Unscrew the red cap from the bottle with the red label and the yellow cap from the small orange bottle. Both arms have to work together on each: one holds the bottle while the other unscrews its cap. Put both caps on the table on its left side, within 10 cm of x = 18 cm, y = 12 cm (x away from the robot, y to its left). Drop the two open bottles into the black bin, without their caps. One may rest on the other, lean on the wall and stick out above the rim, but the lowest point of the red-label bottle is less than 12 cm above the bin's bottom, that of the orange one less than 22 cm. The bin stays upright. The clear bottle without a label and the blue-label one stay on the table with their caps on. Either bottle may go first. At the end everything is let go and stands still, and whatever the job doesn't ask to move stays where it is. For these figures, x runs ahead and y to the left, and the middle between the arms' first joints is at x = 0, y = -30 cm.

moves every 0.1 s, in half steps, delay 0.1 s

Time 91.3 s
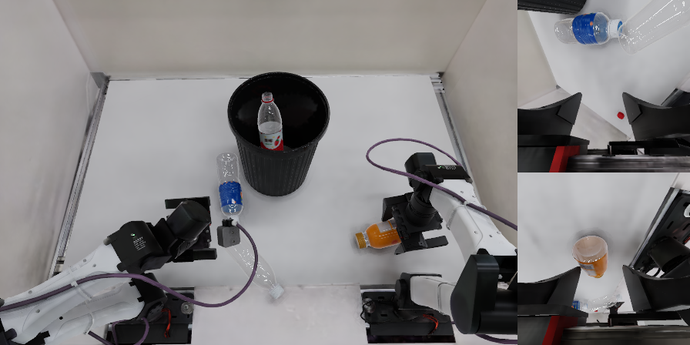C561 R577720327507600493514492401088 L453705332520578559512558419087

R494544533514492507500
R497532532516494504500
R498518530514494503500
R499510524512496502500
R498502521510496503500
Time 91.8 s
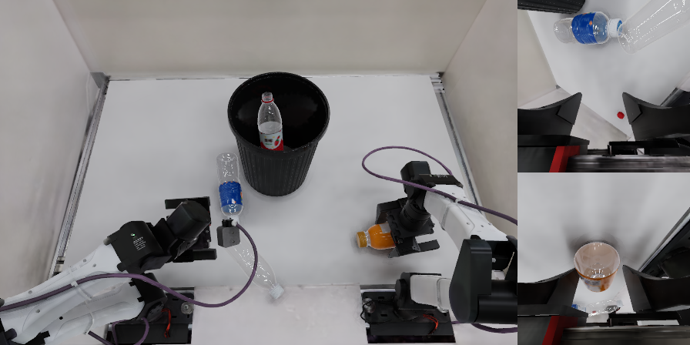C561 R576728328504600496517495402088 L452705332520579559511558419087

R498500517508496502500
R497500514505496503492
R498500512506496501492
R499500511505496503487
R500500509504498502492
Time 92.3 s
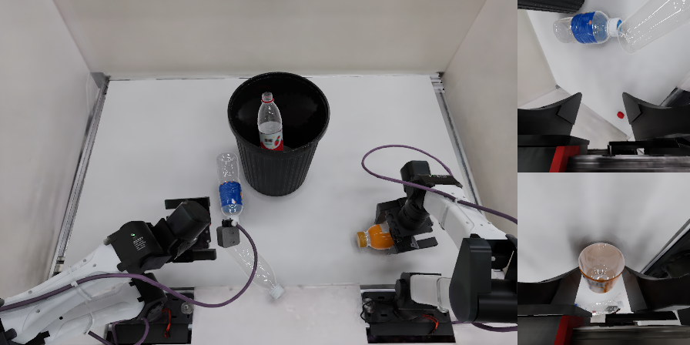C561 R576728330504600498518497402080 L452706331520579558511557419087

R500498504502498501460
R499500502500500500460
R500500500500500500460
R500500500500500500460
R500500500500500500460
